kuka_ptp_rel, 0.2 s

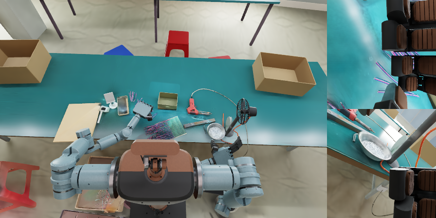R joints 88 -93 32 70 -96 -132 -37, 273 -418 128, 79 1 -61, 0 100 2, 145, tips -79 -43 124, -125 -204 91, -101 -217 86, -14 -81 62, 5 -92 53. L joints -132 -85 -14 55 -111 30 -112, 533 79 45, -2 5 -100, 100 -6 -3, 0, tips -71 88 94, -66 99 98, -38 89 79, -12 82 62, 8 92 53. Camera -156 -18 1219, 53 -1 -85, 0 -100 2

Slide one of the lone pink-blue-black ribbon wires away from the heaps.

L: PTP_REL {A1 -0.07, A2 -0.02, A3 0.20, A4 -0.11, A5 0.13, A6 0.13, A7 -0.06}
